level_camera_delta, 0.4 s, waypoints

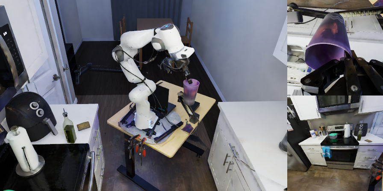R 268 627 1078, 43 90 -6, -4 9 100, 6. Camera 1160, 0 56 83, 100 0 0

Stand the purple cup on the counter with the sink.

R626512593500500500494
